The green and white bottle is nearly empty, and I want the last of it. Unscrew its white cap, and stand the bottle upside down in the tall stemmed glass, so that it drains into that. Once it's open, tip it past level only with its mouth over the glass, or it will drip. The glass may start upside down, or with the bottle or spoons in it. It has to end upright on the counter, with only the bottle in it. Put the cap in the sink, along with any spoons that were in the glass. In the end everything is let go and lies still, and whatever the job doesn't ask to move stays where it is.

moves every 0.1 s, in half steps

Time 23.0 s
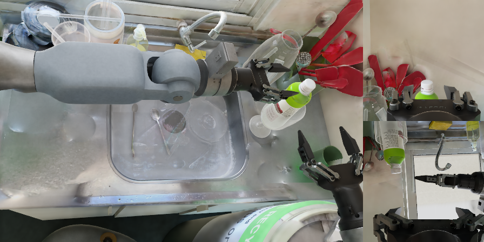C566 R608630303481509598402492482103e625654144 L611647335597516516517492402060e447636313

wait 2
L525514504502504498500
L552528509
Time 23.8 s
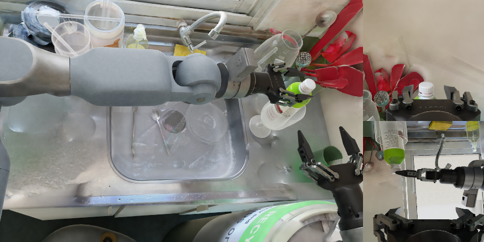C566 R608630303481510598402492482103e625654144 L625652336598515513514492401060e460639314

L533508512
L514504512502498500460
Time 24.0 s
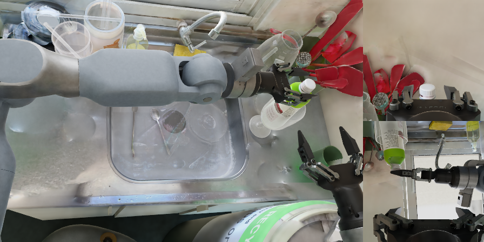C566 R608630303481510598402492482103e625654144 L628653338598515514515492401055e464639314

L507504505502500500460
Re497490496 L502502502500500500467
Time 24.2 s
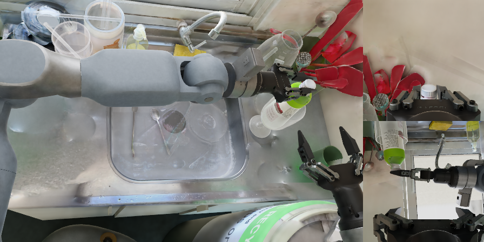C566 R608630303481510598402493482103e625653144 L629653338598515514515493401031e464639314

Re497490496 L500502500500500500486
L500502500500500500488
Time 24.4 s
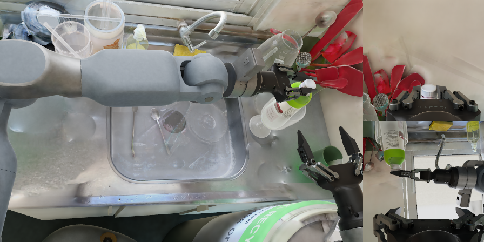C566 R608631303481510598402493482103e625653144 L629653338598515514515493401030e464639314

L500504500500500500488
L500486500500500500488
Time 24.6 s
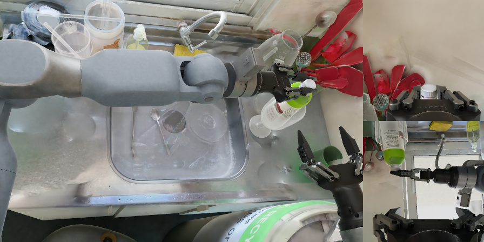C566 R608630303481510598402493482103e625653144 L629653338598515514515493401030e464639314

L500466500
L500440500
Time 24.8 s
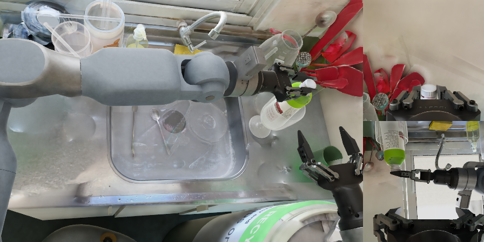C566 R608630303481510598402492481103e625653144 L629651338598516513515492401030e464638313

L500416500
L500432500
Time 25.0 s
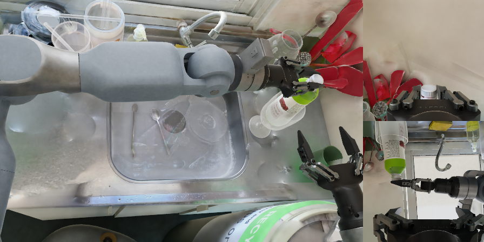C566 R608630303481510598402492481103e625652144 L629644338598516513515492401030e464635313

L498436502
L498430502
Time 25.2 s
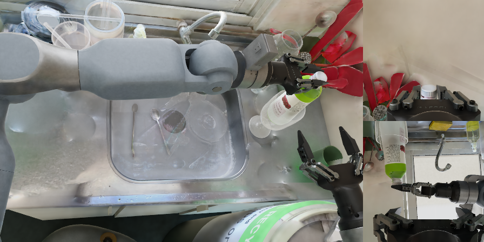C566 R608630303481510598402492481103e625652144 L629640338598517513515492401030e464633313

L498410502
L496408501
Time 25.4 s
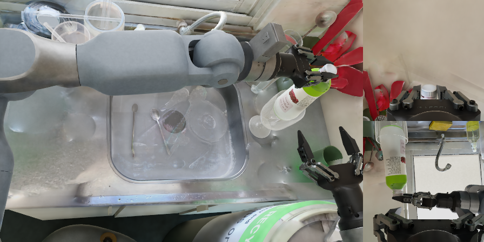C566 R608630303481510598402493481103e625652144 L628632338598516514515492401030e464629313

L494416503500502498490
L492418503
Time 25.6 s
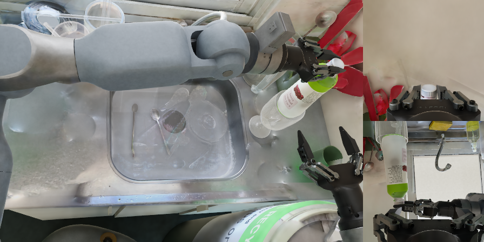C566 R608630303481510598402493481103e625652144 L628625338598516513514492401030e464626312

R499506514500496500500e510484510 L474426515490508492490
R497510529498490500500e523476524 L455436520484516489490
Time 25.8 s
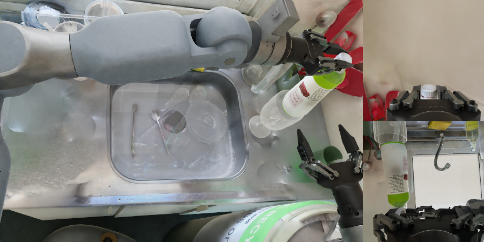C566 R608631305478510597403492479103e626651145 L625619337599514507508487401030e463625312

R499514527498492498500 L457454532486510492490
R503510530498492498500 L453462535484512491490
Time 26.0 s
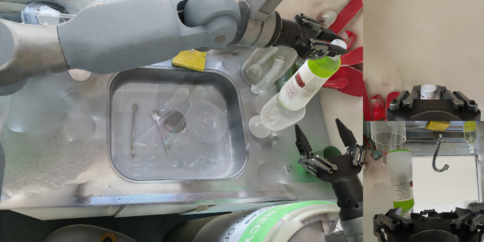C566 R607631308475510596403493476103e629649148 L621616341599513502504482402030e460626312

R500516536496490499500 L447462522480520489490
R503514528496494501500 L458470528484510493490
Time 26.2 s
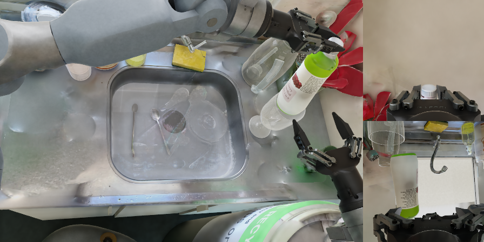C566 R607633311472511595404493473103e631648152 L616614342599510495497475403030e458627312

R504512522498494500500 L460472536486508492490
R500510522498492498500 L462470515484516491490
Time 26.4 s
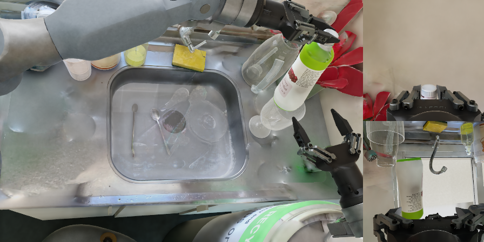C566 R607633313470512595405493470103e633647154 L613612343599508489492470405030e457627313

R500514524498494498500 L460470524484512491490e491492497
R502508514 L474478525493504493490e491484497
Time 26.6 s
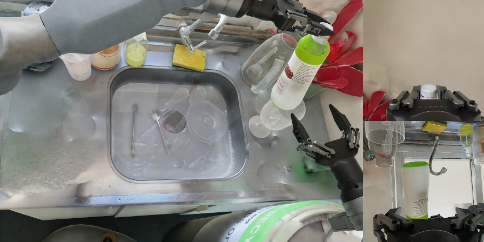C566 R607634315468512594405493469103e634646156 L610611345599505485488465407030e456627313

R500508510498498500500 L480482514495504495490
R500506510 L479480508493506495490
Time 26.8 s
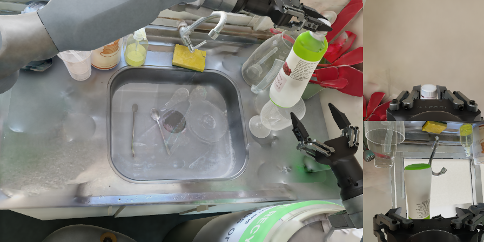C566 R607634316467512594405493468103e635646157 L607610347599503483486464408030e456626312

R500508510498498500500 L479480510493506495490
R501508508 L482482513493506495490
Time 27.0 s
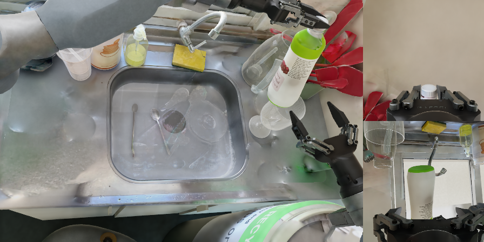C566 R607634317467513594406493468103e635645158 L606609348598502481483462409030e456626312

R501506506 L483482509495504495490e501484496
R499506504498498500500 L487484508495504497490e499478496
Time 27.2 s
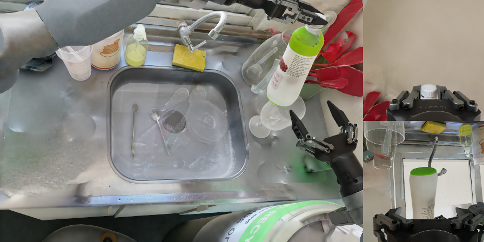C566 R607635317466513593406493467103e635645159 L604609348598500479481460410030e456626312

R499506504 L489486504
R501506506 L489482508497502496490
